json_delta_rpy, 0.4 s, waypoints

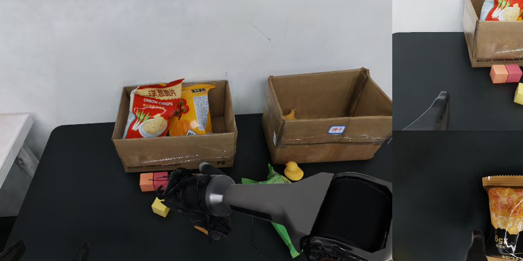R 300 34 35, 19 -19 -96, -66 -75 2, 58. L 174 282 222, 93 -8 -35, -7 -100 4, 100. Camera 21 44 656, 67 2 -74, -1 -100 -4

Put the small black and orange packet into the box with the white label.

{"right": {"position": {"x": 5.1, "y": -5.5, "z": -17.5}, "rotation": {"roll": 0.4, "pitch": 0.1, "yaw": -0.4}}, "left": {"position": {"x": 0.0, "y": 0.0, "z": 0.1}}}
